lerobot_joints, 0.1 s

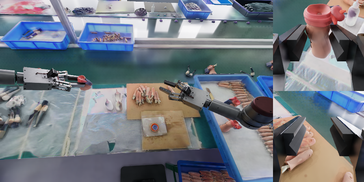R joints -42 56 11 -93 -26 26 78, 530 -69 90, 65 71 -29, 76 -62 20, 34. L joints 28 24 1 -63 17 -45 -83, 549 358 109, 35 -72 -60, -90 -44 0, 32. Camera 205 115 563, 53 -6 -85, -5 -100 4
{"right_j1.pos": -41.9, "right_j2.pos": 55.9, "right_j3.pos": 11.5, "right_j4.pos": -93.0, "right_j5.pos": -26.3, "right_j6.pos": 26.0, "right_j7.pos": 78.2, "right_grip.pos": 41, "left_j1.pos": 28.5, "left_j2.pos": 23.8, "left_j3.pos": 0.5, "left_j4.pos": -63.0, "left_j5.pos": 16.8, "left_j6.pos": -45.1, "left_j7.pos": -82.9, "left_grip.pos": 38}

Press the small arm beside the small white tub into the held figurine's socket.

{"right_j1.pos": -50.4, "right_j2.pos": 59.5, "right_j3.pos": 18.6, "right_j4.pos": -94.5, "right_j5.pos": -27.2, "right_j6.pos": 36.4, "right_j7.pos": 78.2, "right_grip.pos": 41, "left_j1.pos": 28.5, "left_j2.pos": 23.8, "left_j3.pos": 0.5, "left_j4.pos": -63.0, "left_j5.pos": 16.8, "left_j6.pos": -45.1, "left_j7.pos": -82.9, "left_grip.pos": 0}
